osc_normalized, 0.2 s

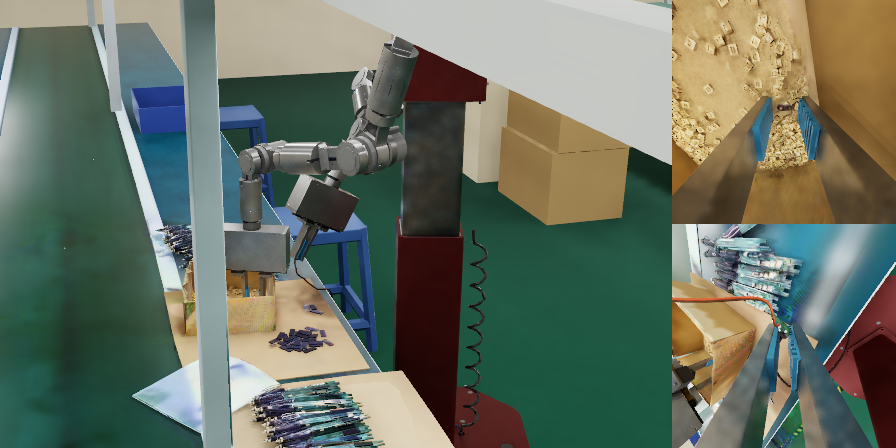R 264 -15 62, 43 22 -87, -70 -53 -48, 8. L 342 167 22, 0 0 -100, -99 12 0, 23. Base. Camera 131 1939 845, 2 -94 -34, -100 -3 0

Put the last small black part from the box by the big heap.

[0.000, 0.000, 0.000, 0.000, 0.000, 0.000, 0.93, -0.003, -0.022, -0.010, -0.014, 0.003, 0.009, 0.38, 0.000, 0.000, 0.000]
